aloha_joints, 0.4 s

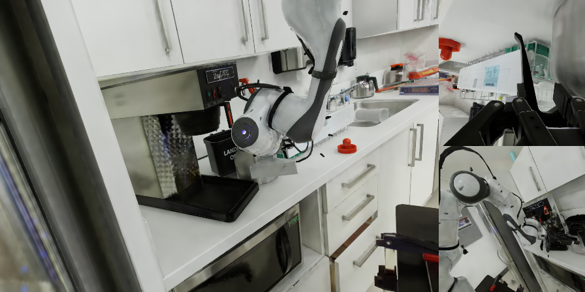R joints -42 35 17 -120 -112 120 140, 511 -407 127, 12 -88 -46, 97 20 -11, 34. Camera 222 349 418, 56 -78 -29, -83 -53 -18
[-0.725, 0.608, 0.296, -2.097, -1.958, 2.100, 2.439, 0.40]

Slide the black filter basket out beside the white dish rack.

[-0.840, 0.296, 0.294, -2.298, -2.105, 2.515, 2.320, 0.50]
